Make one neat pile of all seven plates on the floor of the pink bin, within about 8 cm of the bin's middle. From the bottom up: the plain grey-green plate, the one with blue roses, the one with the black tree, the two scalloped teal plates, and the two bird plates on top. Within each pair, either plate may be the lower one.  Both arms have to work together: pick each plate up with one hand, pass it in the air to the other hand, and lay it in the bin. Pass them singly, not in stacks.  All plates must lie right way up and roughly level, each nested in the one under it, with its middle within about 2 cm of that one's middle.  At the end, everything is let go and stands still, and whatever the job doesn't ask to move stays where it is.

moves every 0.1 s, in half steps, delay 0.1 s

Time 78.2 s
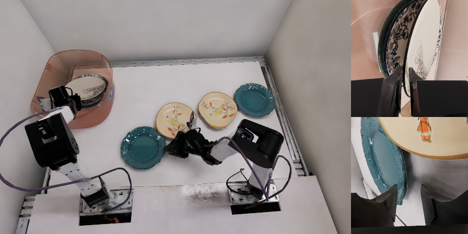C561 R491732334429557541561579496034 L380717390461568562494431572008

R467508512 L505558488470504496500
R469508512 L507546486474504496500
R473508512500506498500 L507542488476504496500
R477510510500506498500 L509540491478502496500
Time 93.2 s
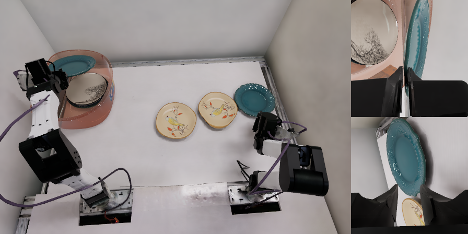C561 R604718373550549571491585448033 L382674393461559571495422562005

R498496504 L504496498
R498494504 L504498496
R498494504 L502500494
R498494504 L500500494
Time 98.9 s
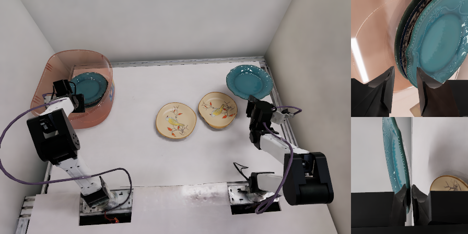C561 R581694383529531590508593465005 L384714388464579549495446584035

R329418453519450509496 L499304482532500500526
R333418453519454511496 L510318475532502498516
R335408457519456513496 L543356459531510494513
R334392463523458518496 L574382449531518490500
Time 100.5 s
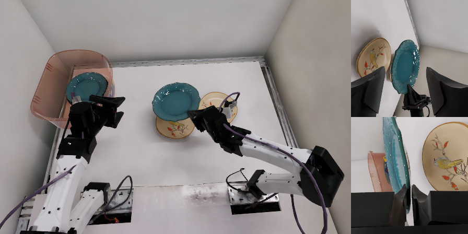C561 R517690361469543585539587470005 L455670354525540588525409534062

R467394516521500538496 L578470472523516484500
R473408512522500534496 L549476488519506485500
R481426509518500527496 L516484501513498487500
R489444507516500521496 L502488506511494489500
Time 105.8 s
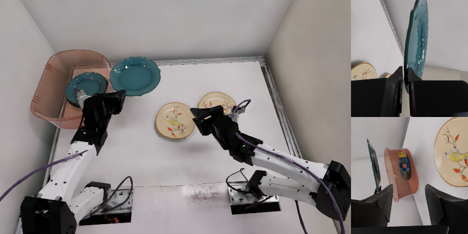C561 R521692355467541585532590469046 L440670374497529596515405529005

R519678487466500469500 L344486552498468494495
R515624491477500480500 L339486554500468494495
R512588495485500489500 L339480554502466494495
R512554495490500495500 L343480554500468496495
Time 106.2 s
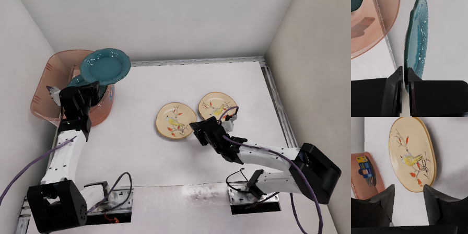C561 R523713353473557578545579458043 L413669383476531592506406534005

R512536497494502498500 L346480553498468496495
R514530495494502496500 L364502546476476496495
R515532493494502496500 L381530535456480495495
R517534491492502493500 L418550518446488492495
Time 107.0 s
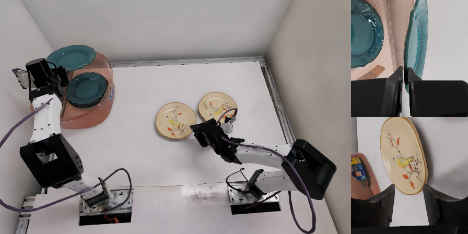C561 R524717353474559576546577456043 L384670394460551576498417555005

R502504500 L495528486488500495495
R500500500 L493516489494500496495
L492512493
L492512493
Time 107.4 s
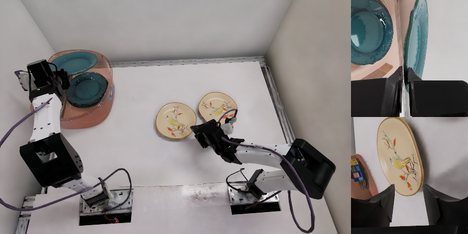C561 R524718353475560576546577455043 L384672393461555574497419558005

L496508496
L502506500
L506504502
L506500502
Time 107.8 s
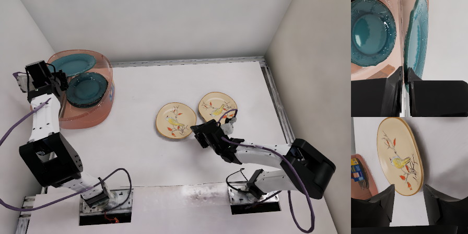C561 R524718353475560576546577455043 L383673392460556573496420560005

L506500502
L506498502
L504498502
hold
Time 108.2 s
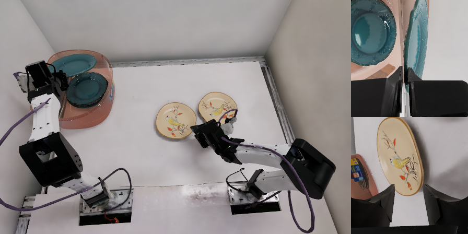C561 R524718353475560576546577455043 L383673392461556573496420560005

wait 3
R496512504 L500510500
R492526505 L498524500
R489536507 L496560502
R489538507 L494594502
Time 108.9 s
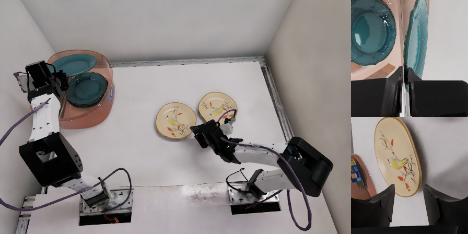C561 R524722353476561575547575454043 L383673392461555574496419559005

R489532507504500504500 L494632502
R487526509506500506500 L492652499
R489520509506500506500 L490640499
R491514507506500506500 L486618501
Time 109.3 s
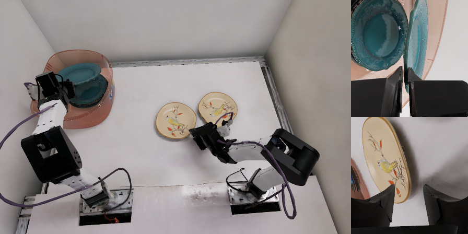C561 R523728353476562575548574453043 L383695392463560571495422563005

R494508506506500506500 L486580499510498507495
R494508504506500506500 L488556499512498507495
R496508504504500504500 L491538491508498507495
R498506502 L493534483502498504495
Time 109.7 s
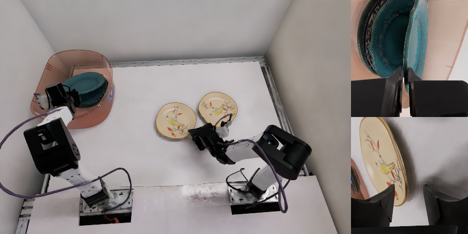C561 R522730354475561575547576454043 L382705393462558572495421561005

R498502502 L494538471494498504495
R498502504 L497548460486498501495
R496504504 L499558454476498500509
R496504506 L502564452468498498500
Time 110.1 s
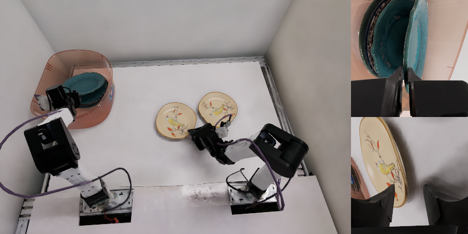C561 R522731354475560576546576454043 L382707391462558572497422562005

R491500507 L501572454462498497514
R489498511 L503580454454498495500
R483500517 L501588458450496496500
R478502520 L503596458448496494490
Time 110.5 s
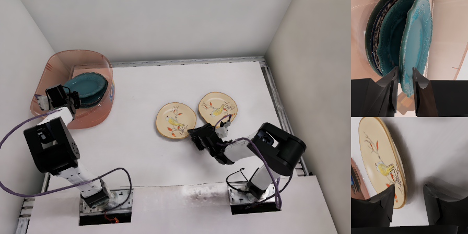C561 R521731355475560576546577455043 L381709391462563568497426567019

R476502522 L505590458454496495489
R476504520 L509578461460498495492
R481506519 L513564463466498497500
R483506517 L513566463468498498500
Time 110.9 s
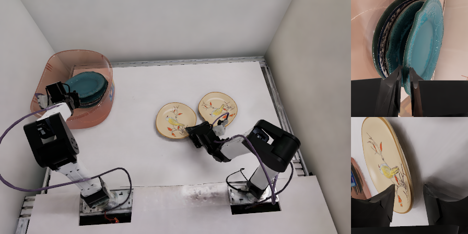C561 R518731358474559576544578455043 L380712392462568563495431572009

R485506513 L515566463468498498500
R487506511 L513568463468498496500
R491506507 L515566465470498496500
R494506506 L515566465470498496500
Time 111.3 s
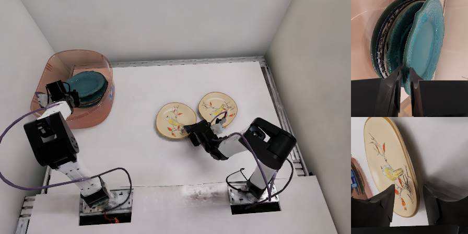C561 R516731360474559577543578455042 L379712393462568562495431573010

R496506502 L517566463470498496500
R496506502 L517564463470498496500
R498506502 L515564461470498496500
R498506502 L517566459470498496500
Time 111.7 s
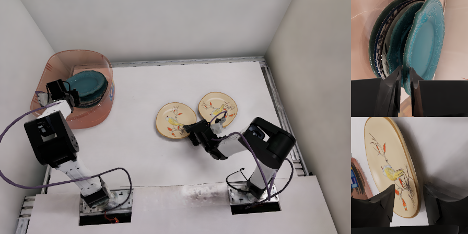C561 R516731360474559577544578455042 L379712394462569562495432573010

R498506500 L517566459472498496500
R500506498 L517566459472498496500
R502506498 L515564459472498496500
R502506496 L515556461476500494500
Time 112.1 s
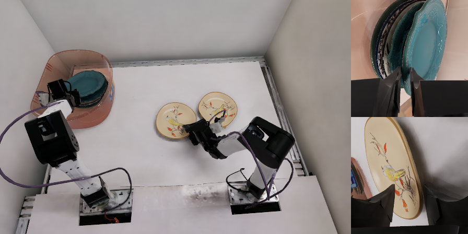C561 R516731361474559577545578455042 L380714393461570559495434575011

R502506496 L513546463478500494500
R502506496 L511538465482500495500
R502506496 L510534469484500495500
R502506496 L508528475488500497505
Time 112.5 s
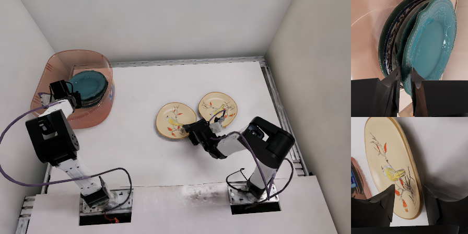C561 R516731361474559577545577456042 L381717391462574556495438578013

R502506496 L505520480492500497500
R502506496 L503514486494500498500
R502506496 L503514486494500498500
R502506496 L503510490
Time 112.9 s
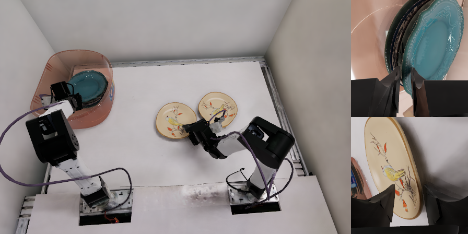C561 R516731361474559577545577456042 L381718390462575555494439579013

R502506496 L501508492
R502506496 L500506494
R502506496 L500504494
R502506498 L500504494
R502506498 L500504494
R502506496 L500504496
R502506496 L502502496
R504506496 L502502498
R504504498
R504506498
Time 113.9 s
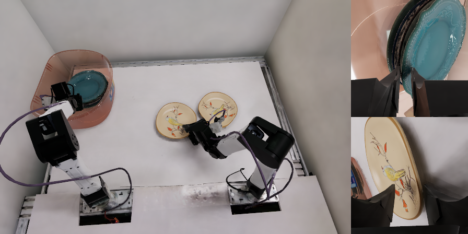C561 R515731361474559577545578456042 L381719390462575554494440580014

R502504496
R504510494500500498490 L500500498498500500514
R509514493500500498490 L500498500
R508514495500500500461 L500496502500500500517
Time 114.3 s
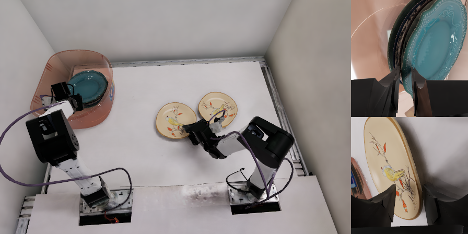C561 R516732361474559576545577455032 L382720388463577552494442581026

R508508497500500500468 L497486512504500500505
R506502496502500502479 L497480510
R504500496500500500490 L495474512506500502500
R504500494500500500490 L496454504506500502500
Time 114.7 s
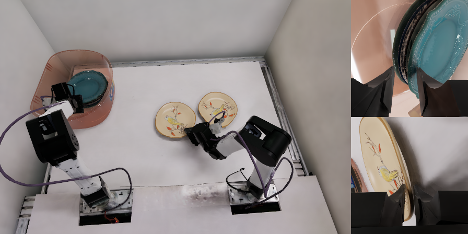C561 R516733361474559576545577455011 L382720388463577551494443582032

R504502494500500500490 L496432496506500502500
R504492496 L499390492510500503507
R502482500504500502490 L496350494518500503507
R497454508508500507490 L493302508532500506522
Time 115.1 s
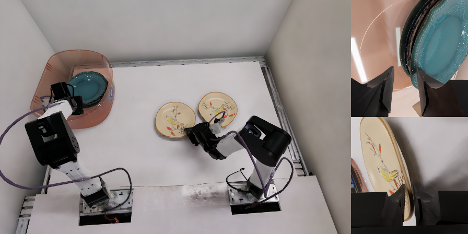C561 R516733361474559576545577455011 L385718381466583545493450587038

R491426513511500511490 L486262525547500510517
R487394517517500515491 L508260529558506508521
R482376521519500517493 L537278519558514506510
R476346524526500524493 L586326500554526502507
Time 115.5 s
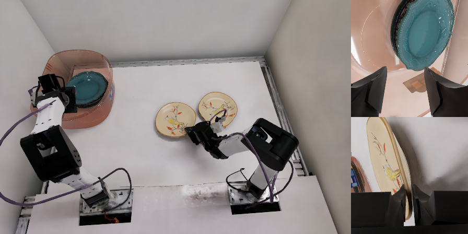C561 R517729360475560576547576455008 L386694378465577553495442581062

R468314532533500535493 L621360489550536498500
R459282539541502543493 L654390480548544496500
R450254548546504554494 L672406477545550493500
R442236552546504556494 L676408477547552493500
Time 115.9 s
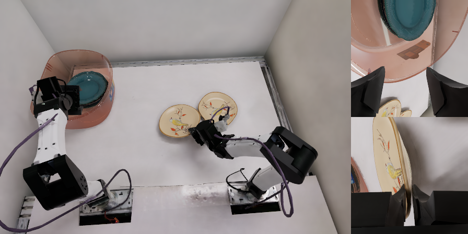C561 R521721357476561575551574456007 L406683370477571566506433574063

R440226554542506553494 L674406477547552491500
R444234548535506545494 L673406473547550489500
R451250538527506538494 L673404471547548487500
R460286529524506534494 L675406469545546485500
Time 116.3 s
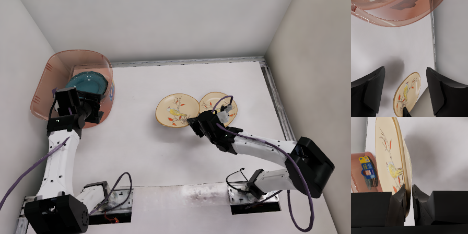C561 R517700360473557577547578459007 L432678360498565576523426563063

R466316524524506532494 L675406467545546483500
R472346522526506534494 L661408472542540481500
R474358526527508538494 L642410477540532481500
R469354534533508543494 L603416494536518481500
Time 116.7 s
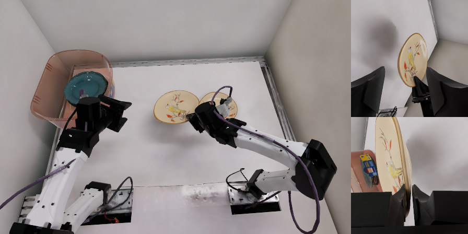C561 R517697358476563574553572455007 L459673350522558578537421549063

R463344539537508547494 L574420506534510480500
R457336543538508551494 L539422521532500478500
R457334545540508551494 L522422530532496478500
R457338543540508551494 L516422531532494478500
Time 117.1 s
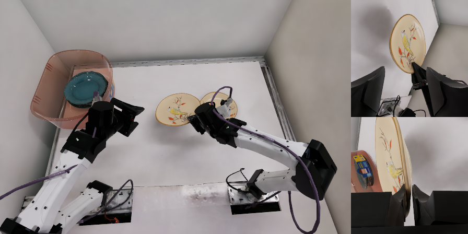C561 R517695358476563574552572455007 L465673347527558577540421546063

R463360539537508545494 L518420531532496478500
R467396534529506536494 L518418529534498478500
R474436528522504526494 L520418530534498478500
R478466520515502517494 L520422530532498480500
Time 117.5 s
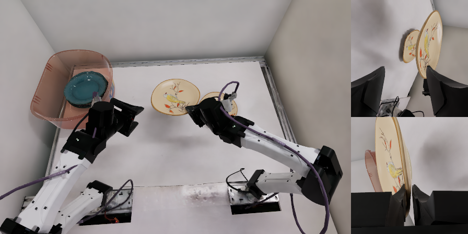C561 R514680361471551581539584462007 L465672348527556578537419545063

R483478515511500511494 L518432527527500484500
R485484513509498509494 L512446527523500488500
R487490509506498506494 L508454523519500491500
R489496507504498504494 L507462519517500493500
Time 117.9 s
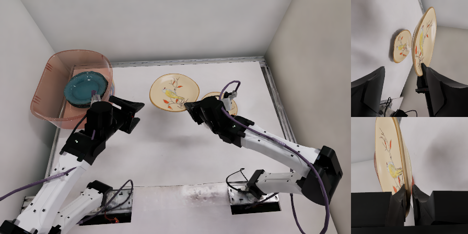C561 R513677363469546583535587465007 L467667349529549582533414540063

R494502504 L505472514512500497500
R496506502 L503480510508500499500
R498508498 L502488506
R500506498 L500492502
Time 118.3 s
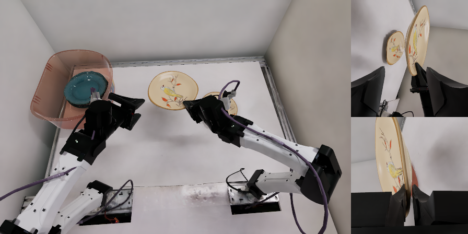C561 R512676364468544584534588466007 L468664351530545584531412536063

R500508498 L498494500
R500506498 L498494498
R500506496 L498494498
R500506496 L498494498
R500506496 L498496498
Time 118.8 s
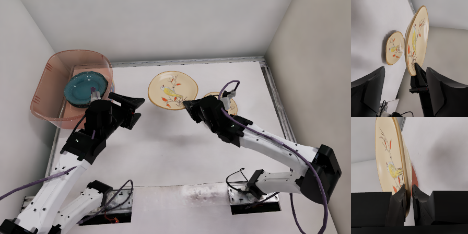C561 R512677364468544584534588466007 L468664351530544585531412535063

R500506498
R500506498 L498504498
R500506496 L498506498
R500506496 L498504498
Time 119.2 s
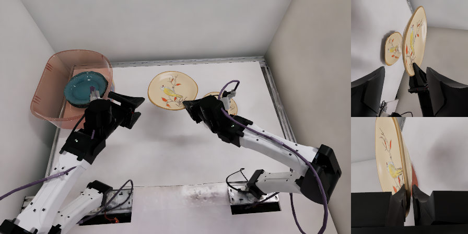C561 R512677364468544584534588467007 L468663352530544585531411535063

R502506498 L498504498
R502506498 L498504498
R502504498 L500504498
hold
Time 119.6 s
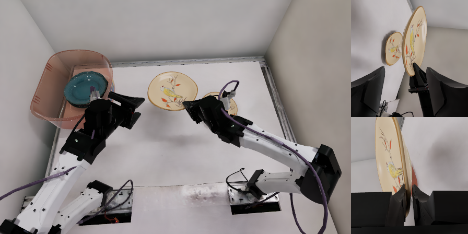C561 R512677363468545583535587466007 L468663351530544585531412535063

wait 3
L508502505
L517506509496500502500
L541514521490500503500
L560522533485500507500
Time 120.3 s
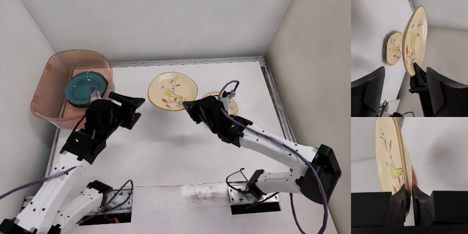C561 R512677363468545583535587466007 L469663351530545584533412535063

L563534541483498507500
L555548542484496505500
L539554541490492501500
L531540538500492498500
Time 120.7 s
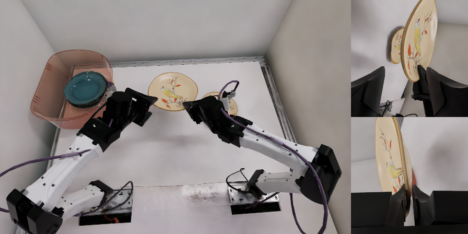C561 R512678363468545583535587466007 L479672357528556578539419544063

L527524536504494494500
L522526532504496494500
L514524521502496494460
L509522513502496496460
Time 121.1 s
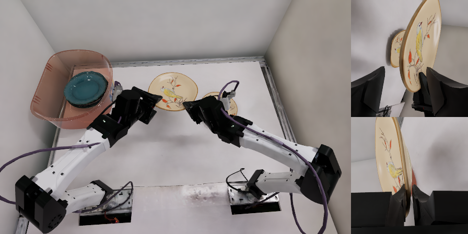C561 R512678363468545583535587466007 L483673361528554579538418543054

L506522506500496496460
L504526502498498498474
L504522502498498496478
L508516505500500496491
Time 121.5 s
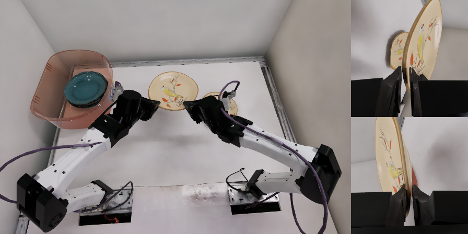C561 R512677364469545584534588466007 L482674362526554580536418544006

L508514503500502498495
R496502496 L506514500500502500495
R494502496 L504514498498504502495
R494500496500496500540 L504512498
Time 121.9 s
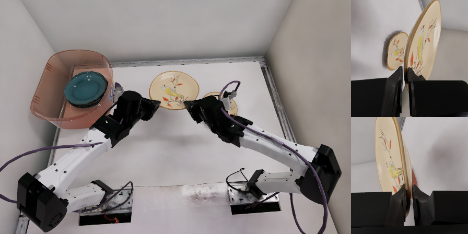C561 R513677364470545584534587466007 L483675362527552581534416543005

R494500496500496502540 L502510496
R494498496500496502538 L502508496
R500506496498500498506 L498488498
R502504498 L498484500
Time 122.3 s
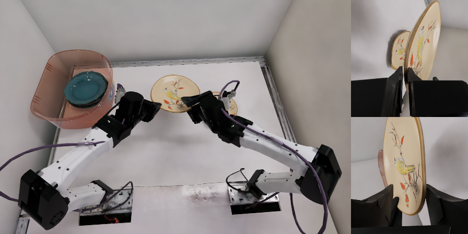C561 R512677364467544584534588467050 L483678362527555579537418544005

R502504498 L498484500
R502504498 L498482500
R502504500 L498484500
R515500487 L481482507504494498495
R530494474 L463482513506490496495
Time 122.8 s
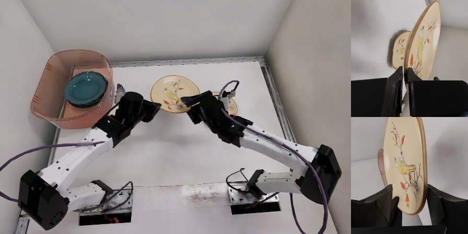C561 R512677363467544583534588467051 L483678362527556579537419545005

R563504461498508498500 L416480530508478497495
R592522455494514496500 L370480544510466497495
R624582475485528487500 L333482556510456497495
R644646499474540476500 L325468561517454493495
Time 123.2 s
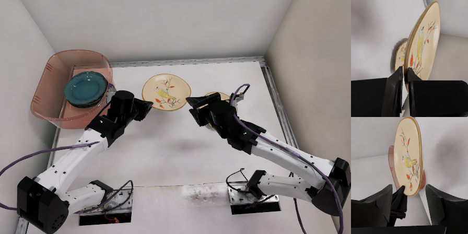C561 R519668356463535586525593473051 L467680365515557580534421550005

R657696518466550469500 L331448565523456490495
R667710525462554467500 L339438566527460490495
R667694521466554471494 L340434570531462490495
R663670520474554478494 L342428578535462491495
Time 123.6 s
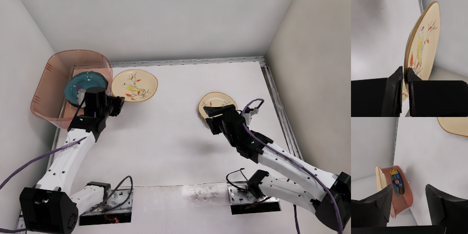C561 R540693359486549586525586455049 L438681371493558581521421558005

R649650517477550482493 L339424588537462493495
R637640514479546484500 L336414594540462495495
R606614508481534487500 L332396598544462499495
R580592502483526487500 L328382599548462502495
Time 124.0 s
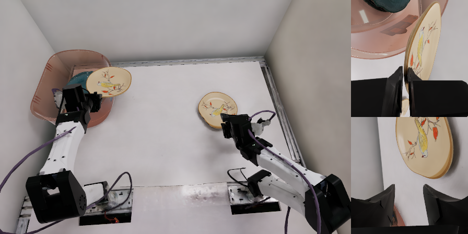C561 R560710363508555583517581445043 L412684378476559577506422562005

R549562494485514489500 L336390594532466504495
R533546490487508491500 L347404587516472503495
R529546484485506489500 L382420573506482502495
R528552480481506489500 L412440552496488502495
